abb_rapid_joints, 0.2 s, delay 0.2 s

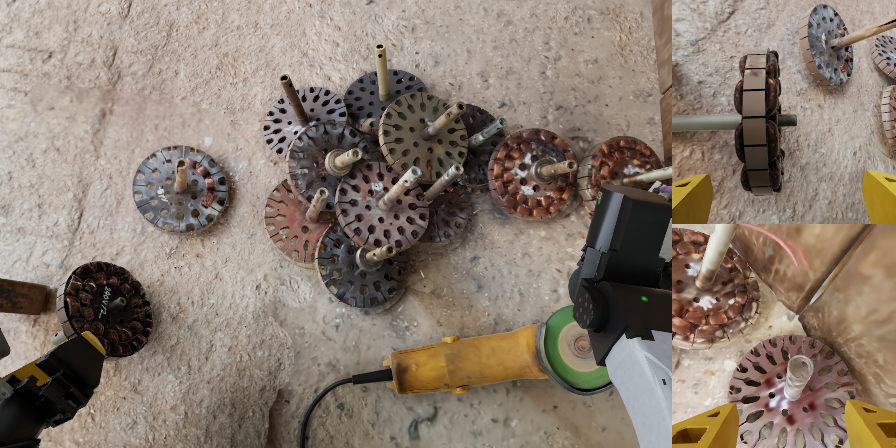R joints -3 84 54 -25 37 19, 344 -369 146, 42 -63 -66, -63 -72 29, 50. L joints 61 33 33 -63 43 14, 162 312 153, 76 -4 -65, 38 -79 49, 71. Camera 145 -5 788, 30 3 -95, 9 -100 0
T_ROB_R: MoveAbsJ [-3.2,84.1,53.7,-25.2,37.1,18.8], vmax, fine, tool0;
T_ROB_R: g_MoveTo 49.7;
T_ROB_L: MoveAbsJ [61.4,32.8,32.7,-62.8,43.1,13.7], vmax, fine, tool0;
T_ROB_L: g_MoveTo 71.1;

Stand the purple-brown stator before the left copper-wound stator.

T_ROB_R: MoveAbsJ [-3.4,82.4,55.1,-31.1,34.7,20.0], vmax, fine, tool0;
T_ROB_L: g_MoveTo 72.4;
